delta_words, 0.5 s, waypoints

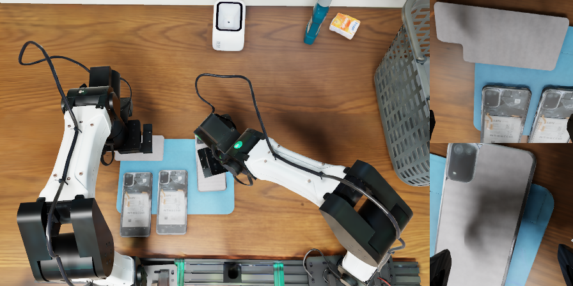R 17 878 244, -16 96 23, 95 9 30, 81. L -211 805 246, 0 100 -3, 100 0 7, 98. Camera 919, 0 95 31, 100 0 0

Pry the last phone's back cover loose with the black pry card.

R right 36 up 23 away 11 tipaway 12 ccw 15 tipleft 4 close 9 L right 71 down 5 away 4 tipaway 0
